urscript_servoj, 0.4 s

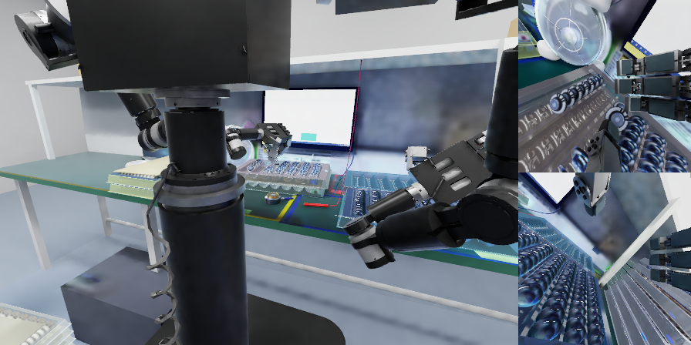R joints 96 -73 -123 -50 86 -127 -10, 344 -467 205, 94 -1 -35, 1 100 0, 114, tips -112 -40 144, -162 -174 131, -137 -196 130, -109 -214 123. L joints -107 -97 -103 57 -113 -18 -10, 658 113 102, 20 44 -87, 96 10 27, 21, tips -112 67 130, -106 108 123, -69 111 122, -48 131 116. Camera -409 -269 353, 88 38 -28, 39 -92 -1
servoj([1.6781, -1.2759, -2.1478, -0.8766, 1.5057, -2.2188, -0.1812]) # right
rq_move(0) # right
set_thumb([-0.112, -0.040, 0.144]) # right
set_index([-0.162, -0.174, 0.131]) # right
set_middle([-0.137, -0.196, 0.130]) # right
set_ring([-0.109, -0.214, 0.123]) # right
servoj([-1.8706, -1.6935, -1.7997, 0.9934, -1.9702, -0.3136, -0.1762]) # left
rq_move(207) # left
set_thumb([-0.112, 0.067, 0.130]) # left
set_index([-0.106, 0.108, 0.123]) # left
set_middle([-0.069, 0.111, 0.122]) # left
set_ring([-0.048, 0.131, 0.116]) # left

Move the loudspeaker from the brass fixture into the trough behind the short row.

servoj([1.6810, -1.2804, -2.1492, -0.8759, 1.5024, -2.2203, -0.1852]) # right
set_index([-0.161, -0.173, 0.131]) # right
servoj([-1.9861, -1.7176, -1.9478, 0.7458, -2.1009, -0.4307, 0.1033]) # left
rq_move(211) # left
set_thumb([-0.112, 0.067, 0.129]) # left
set_middle([-0.069, 0.110, 0.122]) # left
